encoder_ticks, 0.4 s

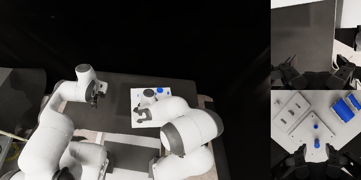R joints 34 1 -8 -156 1 157 16, 365 -72 94, 1 1 -100, -58 -82 -1, 44. L joints 0 -40 0 -153 0 112 45, 326 250 316, -2 -1 -100, -100 0 2, 85. Camera -81 -23 1156, 53 4 -85, 10 -100 2
2433,2057,1961,278,2058,3834,2225,44,2052,1588,2050,302,2043,3322,2563,85

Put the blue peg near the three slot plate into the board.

2394,2139,1944,401,2081,3787,2113,44,2052,1588,2050,302,2043,3322,2563,85
